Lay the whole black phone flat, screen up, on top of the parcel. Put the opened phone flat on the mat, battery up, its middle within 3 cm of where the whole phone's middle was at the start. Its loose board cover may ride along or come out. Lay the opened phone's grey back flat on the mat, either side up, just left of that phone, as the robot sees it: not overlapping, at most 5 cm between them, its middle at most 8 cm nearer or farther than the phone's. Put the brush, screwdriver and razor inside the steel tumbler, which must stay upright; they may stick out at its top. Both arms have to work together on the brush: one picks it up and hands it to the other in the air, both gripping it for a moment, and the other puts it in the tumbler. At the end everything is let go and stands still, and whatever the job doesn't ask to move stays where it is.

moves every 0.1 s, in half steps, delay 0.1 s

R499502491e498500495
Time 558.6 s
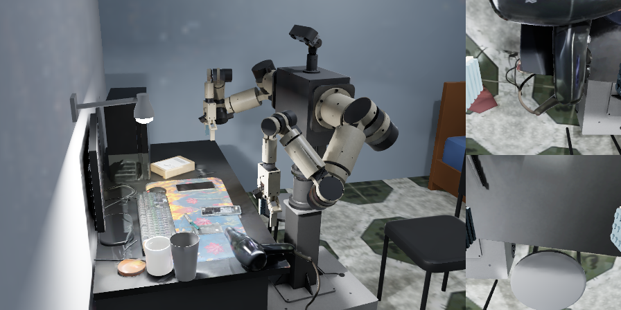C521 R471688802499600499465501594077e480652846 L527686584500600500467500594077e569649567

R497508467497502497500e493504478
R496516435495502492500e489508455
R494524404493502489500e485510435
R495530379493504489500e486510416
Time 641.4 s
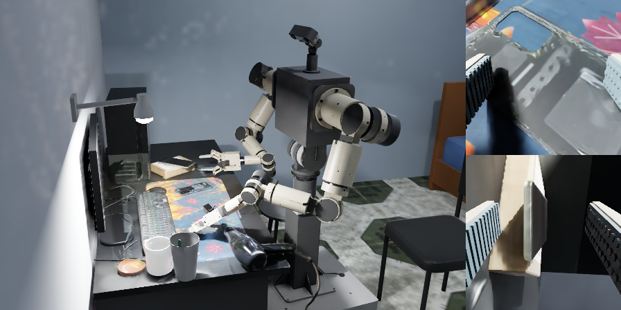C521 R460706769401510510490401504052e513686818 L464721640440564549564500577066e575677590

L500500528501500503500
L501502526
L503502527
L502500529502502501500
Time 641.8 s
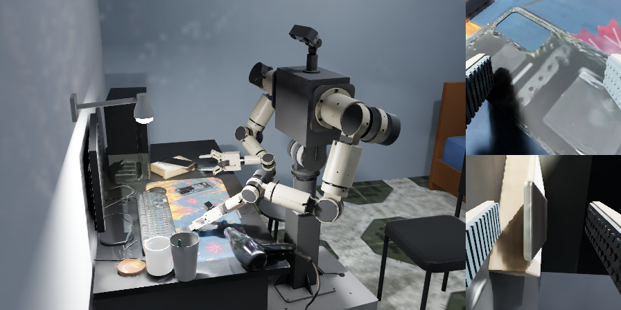C521 R460706769401510510490401504052e513686818 L464721646440563549563501577066e575678593

L500500530
L500502530
L500500530502500501500
L499500525
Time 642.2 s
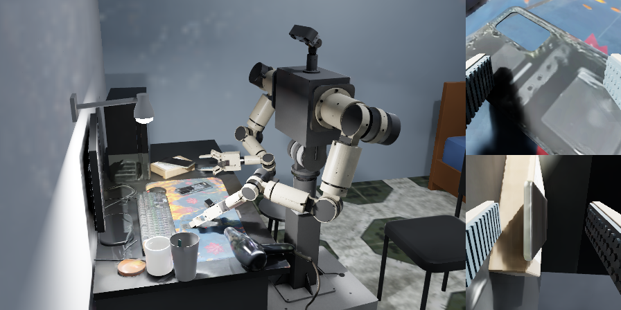C521 R460706769401510510490401504052e513686818 L464721652440562550564500577066e575680597

L499502525
L500502528502500501500
L502500529
L502500529
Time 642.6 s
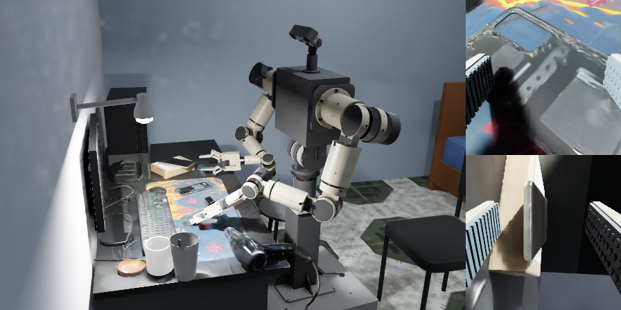C521 R460706769401510510490401504052e513686818 L464721657439561551564500577066e575681601

L500500530501500503500
L499502525
L501502526
L500500528
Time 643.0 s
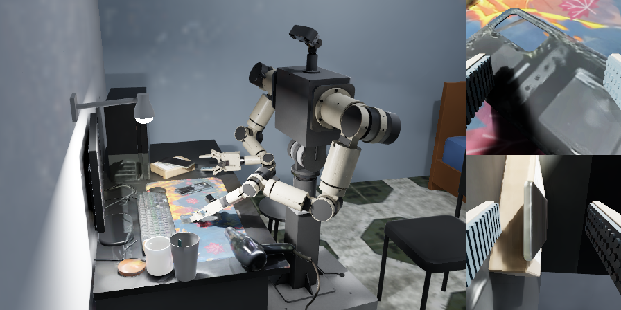C521 R460706769401510510490401504052e513686818 L464721663438560551564501577066e575683605

L500500530
L500500530502500501500
L500500528
L500500523
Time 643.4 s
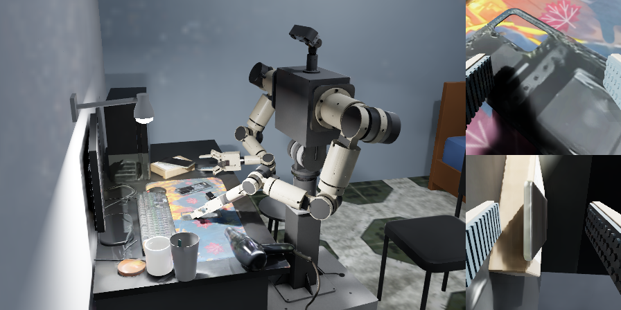C521 R460706769401510510490401504052e513686818 L464721669438559551564500577066e574683609

L499500525
L500502528502500501500
L500502530
L500500530
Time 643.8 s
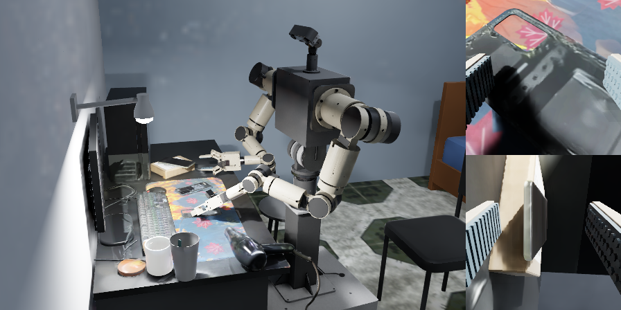C521 R460706769401510510490401504052e513686818 L464721674438559552564500577066e574684614

L500500528502500501500
L500500523
L501500526
L500500528
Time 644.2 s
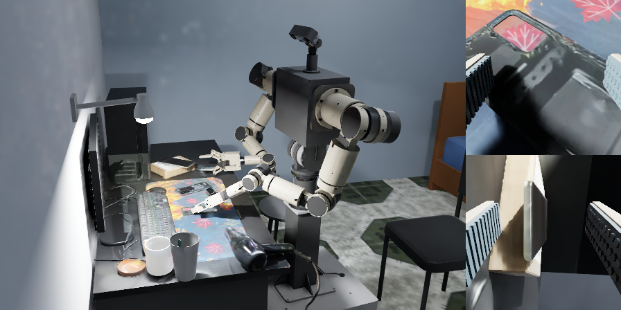C521 R460706769401510510490401504052e513686818 L464721680437558552564500577066e574685618

L500500530
L500500530501500503500
L500500528
L500500523
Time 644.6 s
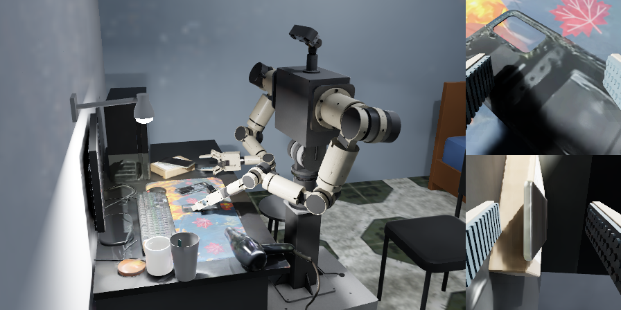C521 R460706769401510510490401504052e513686818 L463721686437557552564500577066e574685622

L499500525e492496505
L500500528e492496505
L500500528
L500500530
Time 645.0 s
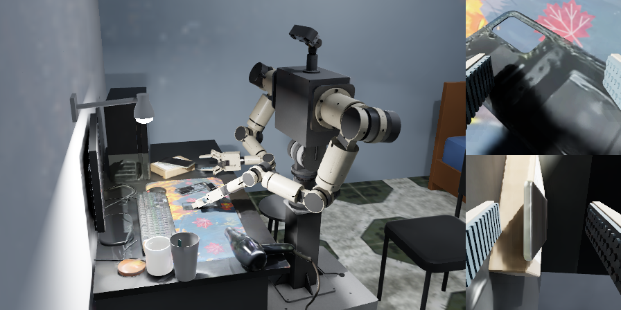C521 R460706769401510510490401504052e513686818 L463721691437557552564500577066e573684625

L500500530502500501500
L500500523
L500500523
L499500527
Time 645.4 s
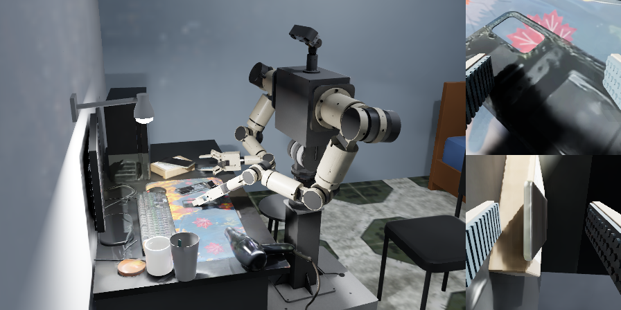C521 R460706769401510510490401504052e513686818 L463721696436557553564500577066e573684629

L499500527e493496508
L500500523e493496502
L501500522502502501500
L499500519
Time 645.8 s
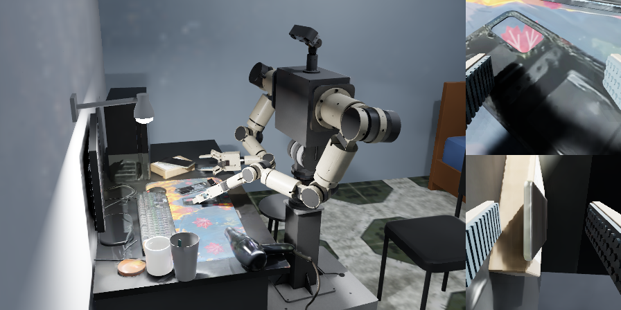C521 R460706769401510510490401504052e513686818 L463721702437556553564500577066e571683632

L500500517
L500500511
L501500504
hold
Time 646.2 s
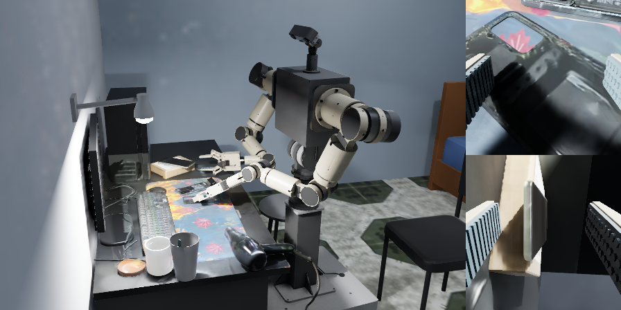C521 R460706769401510510490401504052e513686818 L463721705437556554565500576066e571682633

L500488500
L500476500
L499470502
L499470502
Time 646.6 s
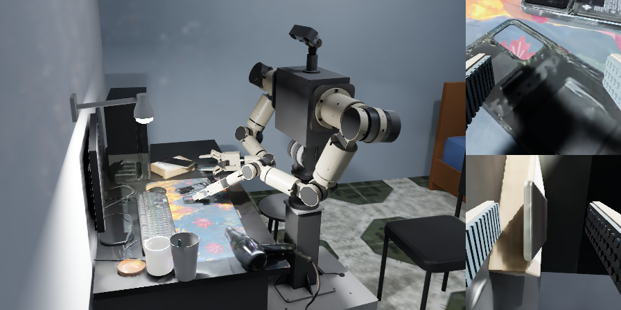C521 R460706769401510510490401504052e513686818 L463718705437556554564499576065e571682633

L497470501
L498482499
L500494500
hold
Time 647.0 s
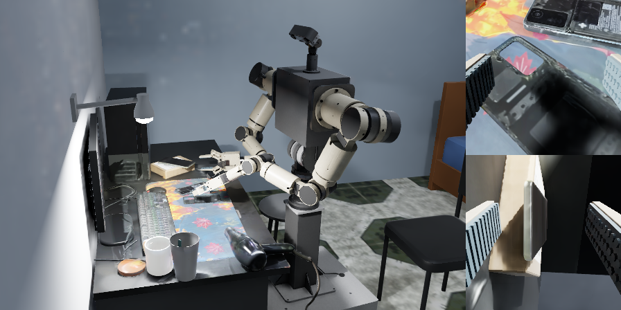C521 R460706769401510510490401504052e513686818 L463713705437556554564499576065e570682633

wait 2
L500498494e501500498
L501490475499498497500e498500487
L504480448496496494500e493500472
L511468429495494492500e492498459
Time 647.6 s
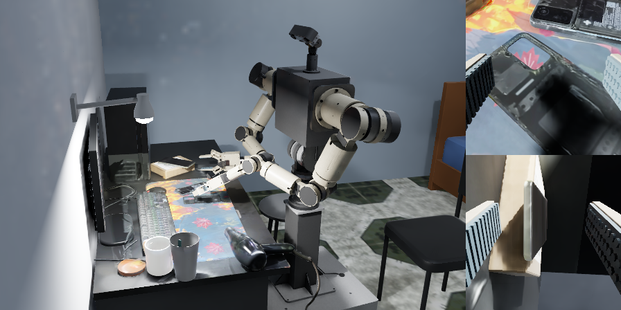C521 R460706769401510510490401504052e513686818 L464712701437558552564499577065e569682631

L519458420495496490500e489496447
L527452414495498490500e488492440
L537448411493500491500e488488438
L543446416490502492500e490486441
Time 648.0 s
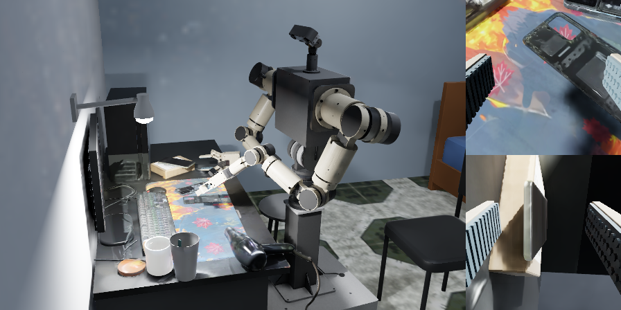C521 R460706769401510510490401504052e513686818 L469703684441565548562497579065e567680620

L545450423492504493500e490484445
L545458435491504495500e494486451
L535468451491504497500e494488464
L521480471e497492478
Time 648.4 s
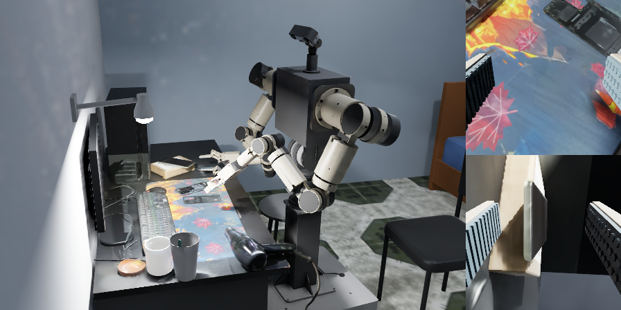C521 R460706769401510510490401504052e513686818 L479694668446571545564499577065e566678609

L507492488e502498490
hold
hold
hold
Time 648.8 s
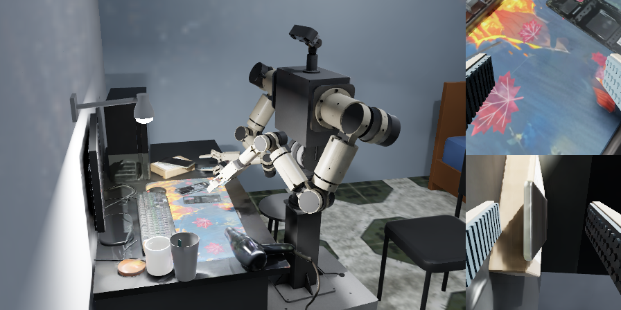C521 R460706769401510510490401504052e513686818 L481692666447572545564500577065e565677607

hold
hold
hold
hold
